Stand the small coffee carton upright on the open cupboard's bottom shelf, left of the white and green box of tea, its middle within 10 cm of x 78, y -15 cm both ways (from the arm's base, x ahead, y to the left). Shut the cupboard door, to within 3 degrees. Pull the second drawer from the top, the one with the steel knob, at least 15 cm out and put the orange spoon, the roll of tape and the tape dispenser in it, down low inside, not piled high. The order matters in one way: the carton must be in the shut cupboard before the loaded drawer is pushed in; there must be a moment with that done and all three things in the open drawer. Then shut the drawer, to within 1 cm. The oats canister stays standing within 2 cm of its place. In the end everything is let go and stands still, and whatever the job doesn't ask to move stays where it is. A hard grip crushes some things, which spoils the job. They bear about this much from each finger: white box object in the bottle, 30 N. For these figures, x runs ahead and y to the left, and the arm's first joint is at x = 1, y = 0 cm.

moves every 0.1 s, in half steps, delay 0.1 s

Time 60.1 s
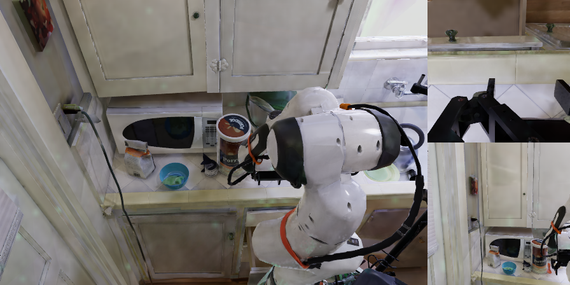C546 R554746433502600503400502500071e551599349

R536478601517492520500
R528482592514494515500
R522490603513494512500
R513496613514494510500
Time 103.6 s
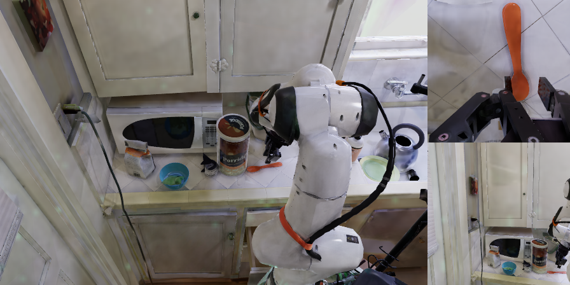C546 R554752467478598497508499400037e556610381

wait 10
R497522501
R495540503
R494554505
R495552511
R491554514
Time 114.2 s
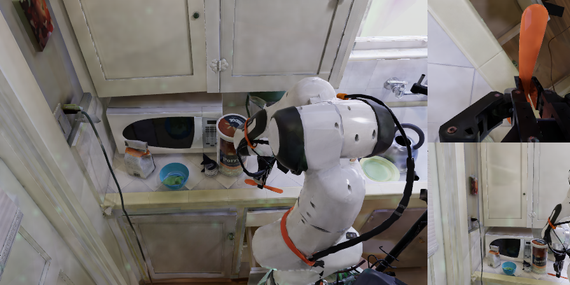C546 R544747429497598482439484422015e551600355

R473476431488554484490
R475480432488554484490
R475482433490556486490
R475488433490556486490
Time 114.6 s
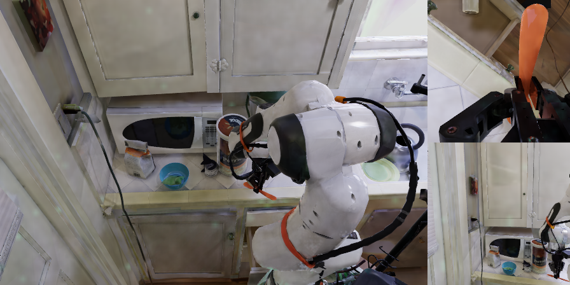C546 R540745423499598478420486442015e550600351

R475492433490556486490
R475498433489556488490
R473502433489558488490
R476510436488558490490
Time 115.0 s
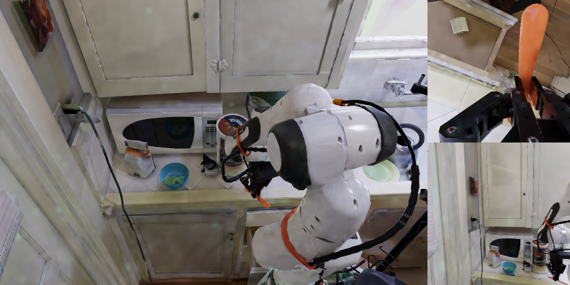C546 R537746417499597475407490466015e550600349

R478516437488558490490
R483526440488558490490
R486536443490558491490
R490552451490558491490
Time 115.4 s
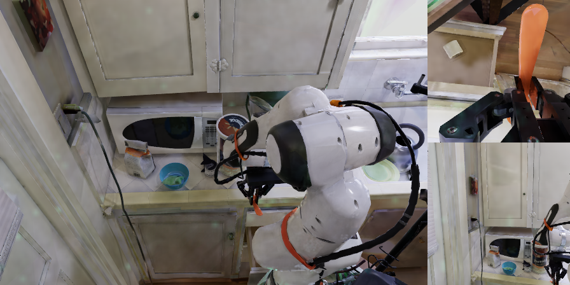C546 R536749411497596471400495493015e549600350

R495568456492560491490
R500582460492560491490
R503590463492560491490
R509596465492560491490
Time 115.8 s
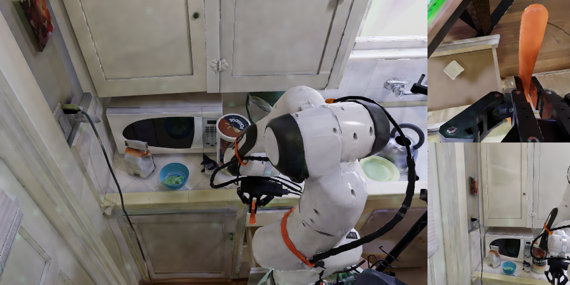C546 R535758407494595470402500520015e549601357

R514598467492560491490
R520600469493558489490
R528604471495556488490
R524582476495544490490
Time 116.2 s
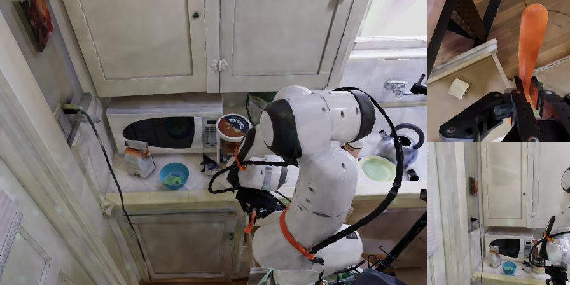C546 R537771404490595472411504545015e549606371

R530584478498538485490
R536584486503534482490
R536586490507534479490
R544590493510528476490
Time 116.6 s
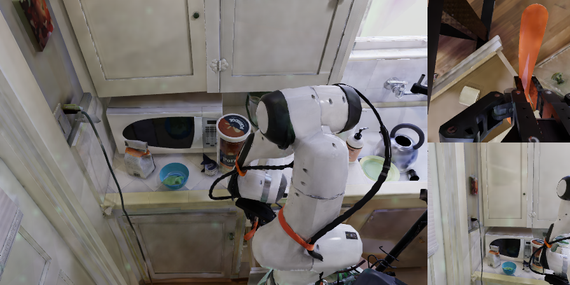C546 R541783403492597476420508560015e548613384

R549594496511522472490
R552592500512516468490
R558592503515510465490
R565592508518506462490
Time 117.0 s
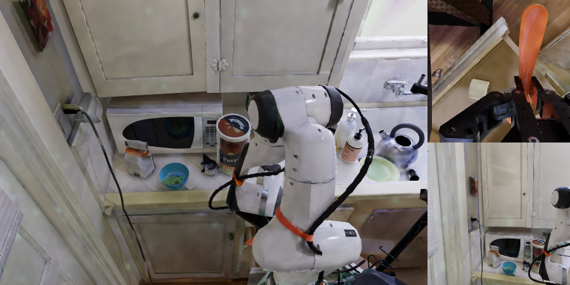C546 R547795404502599483427513567015e544624397

R561578506516502463490
R565580508516500463490
R570580511518500462490
R569574515520500464490
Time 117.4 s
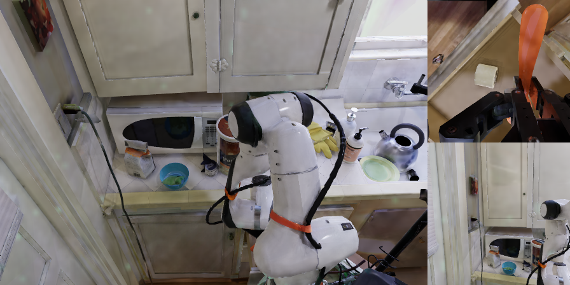C546 R554806405517598492429518568015e533639406

R569582513517500465490
R567588514516500467490
R568592517516500467490
R556572515515500473490
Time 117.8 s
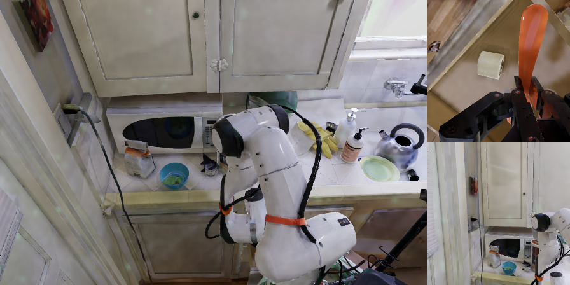C546 R560817406530595499431522569015e523656410

R546576514510500482490
R536578513505500491490
R531586516e493596508
R529568515503502497490e496574505
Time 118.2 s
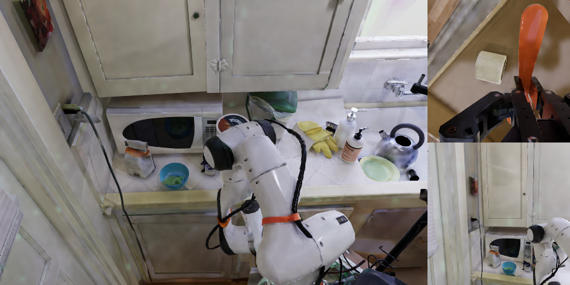C546 R562829407534594501432524570015e519671412

R525574514502504501490
R522572511499504504490
R518572510499504504490
R518560510497504503490
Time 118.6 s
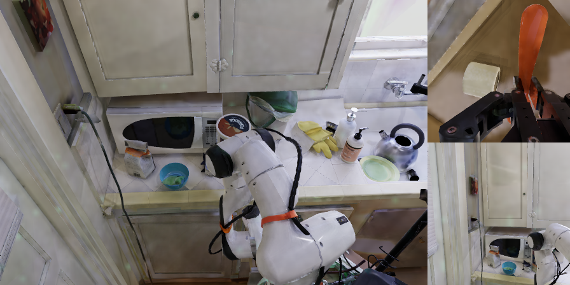C546 R563840407532595500432523570015e521681413

R517552507497506501490
R513544506497506501490
R509538505497506501490
R510530503497506501490
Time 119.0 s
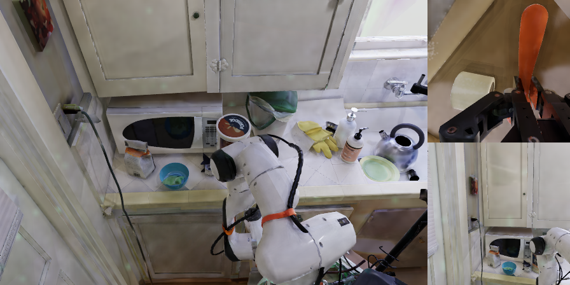C546 R563848408530595499434522572015e524688414

R512526502498506499490e497520497
R512522502e495516496
R514518502
R518518503497504497490
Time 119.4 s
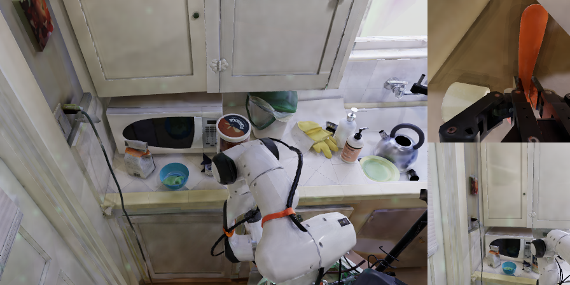C546 R563852408529596499435521573015e524691414

R515514505
R515508505
R515502505
R515498505
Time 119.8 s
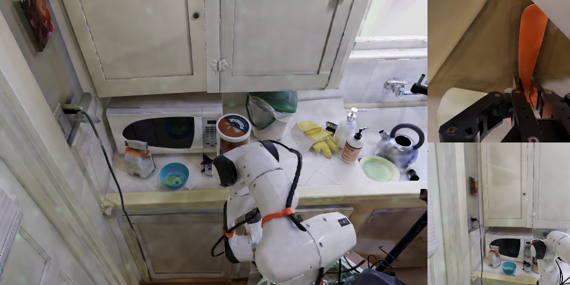C546 R562854408529596498436521574015e525693414

R516496503
R516494503
R512494502
R506494502
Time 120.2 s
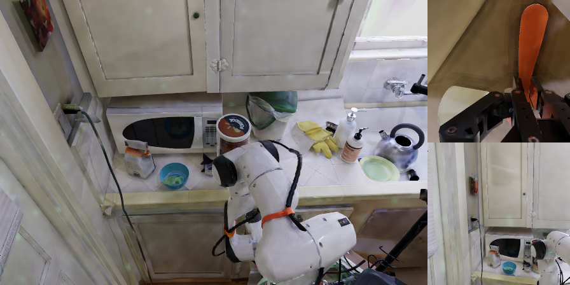C546 R564854409529596497436522574015e525693414

R500496500
R496496499
R496496499
R498496499
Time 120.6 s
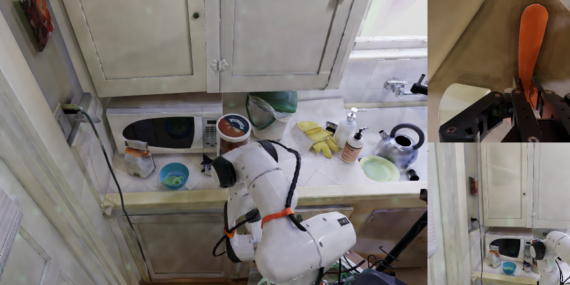C546 R564854409530595497436522574015e524693414

R503496499
R503496499
R503496499
R501496498
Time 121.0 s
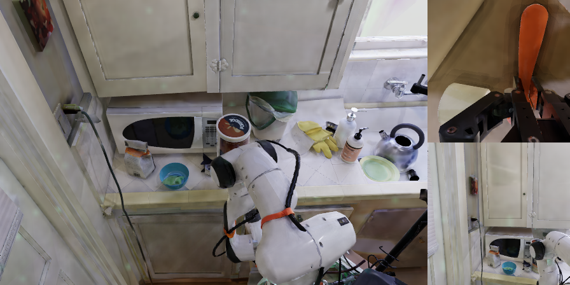C546 R564854409530595497436523574015e523693413

R501496498
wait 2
R500498500499500502515
R500498500499500502515
R500500500499500502515
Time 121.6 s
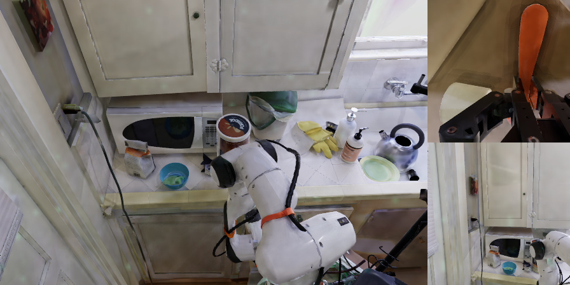C546 R565853409530595497436523574022e523693414

R498500499499500502508
hold
hold
hold
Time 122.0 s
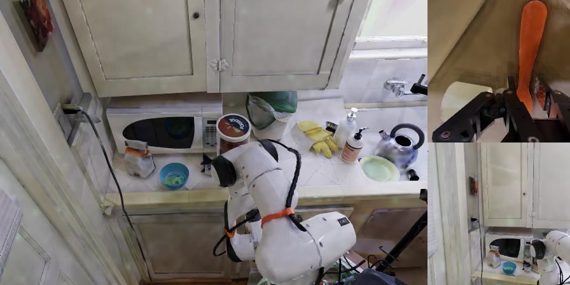C546 R565853409530595497436523574030e524693414

hold
hold
hold
hold
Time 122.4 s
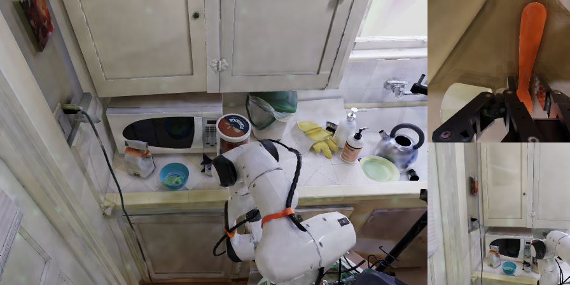C546 R564853409530595496436522574030e524692414

hold
hold
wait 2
R512454495502498494540
R522410490504498489540
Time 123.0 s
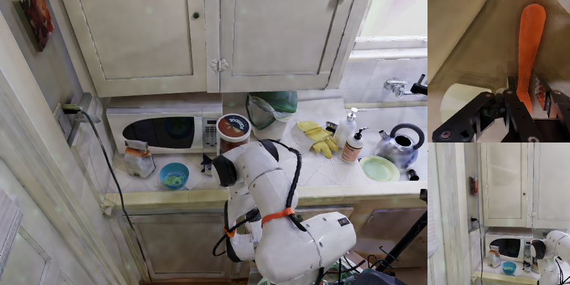C546 R564853408530595496436523574032e524690414

R508368480499498491540
R492342470495498494536
R469330465491498501527
R454324460487500507519
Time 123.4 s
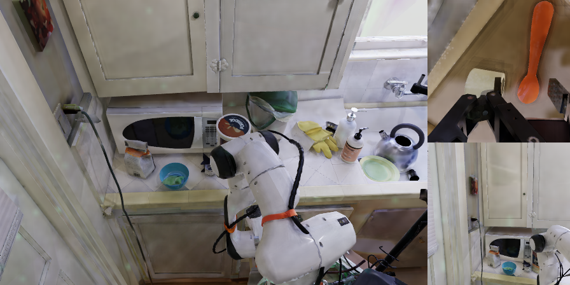C546 R564837406531595496436524573067e523677414

R463368465488500505510
R456370465484502510500
R450370466481502513500
R436360463476502518500
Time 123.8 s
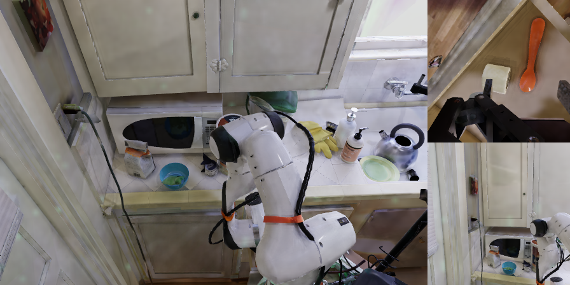C546 R558819401526596489434526571077e524654409

R425348466473502521500
R418338473474504523500
R417334478476506524500
R425330491481510519500
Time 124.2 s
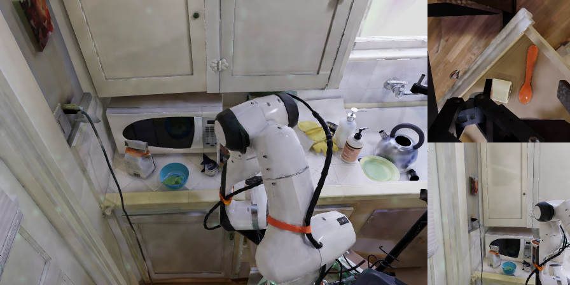C546 R548800397515596475433529568077e528630396

R432330504488514517500
R444334525496524511500
R451338537505534506500
R461342553513540500500
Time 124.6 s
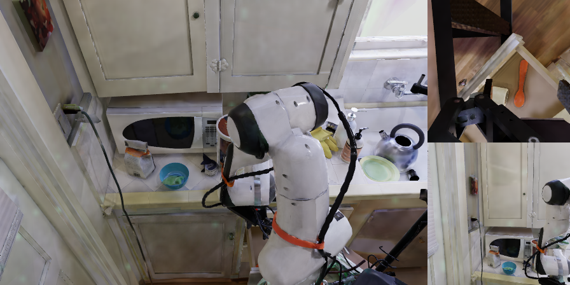C546 R541777401506595469435527571077e537610375

R466346563516546497500
R458356569521550494500
R450364574523552493500
R438390571524550491500
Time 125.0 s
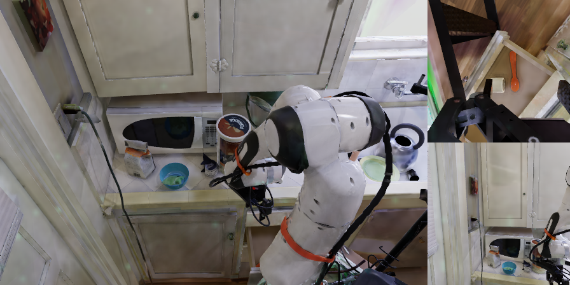C546 R537757411503597477451521585077e552601356

R432414569524546489500
R438438558521540488500
R431460554519538485500
R425472554520538483500
